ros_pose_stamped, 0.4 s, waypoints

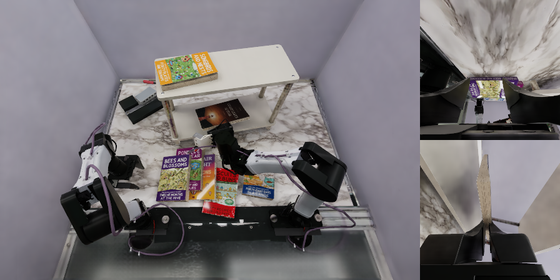R 358 -25 161, 94 23 -25, 24 10 97, 9. L 158 335 64, -2 -10 -99, 100 -7 -1, 80. Camera -110 43 851, 49 -1 -87, -1 -100 0
right_pose: {position: {x: 0.3584, y: -0.0249, z: 0.1606}, orientation: {x: 0.476, y: 0.633, z: 0.475, w: 0.385}}
right_gripper: {position: 0.0086}
left_pose: {position: {x: 0.1582, y: 0.3350, z: 0.0644}, orientation: {x: 0.729, y: 0.683, z: -0.043, w: 0.030}}
left_gripper: {position: 0.0800}

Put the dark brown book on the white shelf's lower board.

right_pose: {position: {x: 0.4111, y: -0.0170, z: 0.1244}, orientation: {x: 0.497, y: 0.603, z: 0.476, w: 0.403}}
right_gripper: {position: 0.0000}
left_pose: {position: {x: 0.1581, y: 0.3350, z: 0.0643}, orientation: {x: 0.729, y: 0.683, z: -0.043, w: 0.030}}
